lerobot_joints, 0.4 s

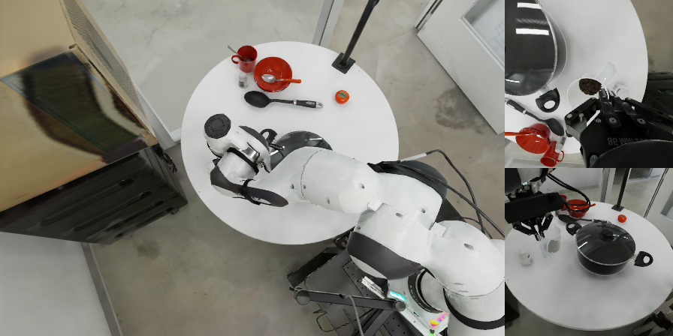R joints 27 48 -6 -88 1 133 32, 653 249 149, -1 -6 -100, 16 98 -7, 3. Camera 355 367 1170, 23 -15 -96, -56 -83 0
{"j1.pos": 26.9, "j2.pos": 47.7, "j3.pos": -6.3, "j4.pos": -87.6, "j5.pos": 1.1, "j6.pos": 133.1, "j7.pos": 31.5, "grip.pos": 4}

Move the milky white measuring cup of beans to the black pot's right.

{"j1.pos": 27.5, "j2.pos": 45.6, "j3.pos": -6.8, "j4.pos": -89.5, "j5.pos": 0.4, "j6.pos": 131.7, "j7.pos": 31.7, "grip.pos": 0}
